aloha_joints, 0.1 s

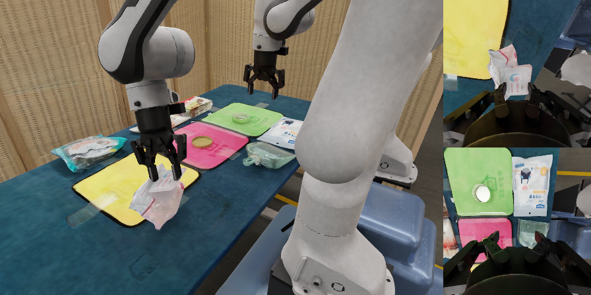R joints -19 -26 36 -156 21 132 45, 364 -151 188, 0 0 -100, -100 0 0, 85. L joints 0 -6 8 -148 16 122 23, 348 340 139, -33 17 -93, -90 -35 25, 50. Camera -68 691 520, 51 -70 -50, -81 -59 0
[-0.005, -0.113, 0.139, -2.577, 0.273, 2.135, 0.402, 0.59, -0.336, -0.459, 0.630, -2.723, 0.363, 2.306, 0.779, 1.00]

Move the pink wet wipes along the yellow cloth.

[-0.041, 0.042, 0.111, -2.380, 0.204, 2.030, 0.490, 0.12, -0.336, -0.459, 0.630, -2.723, 0.363, 2.306, 0.779, 1.00]
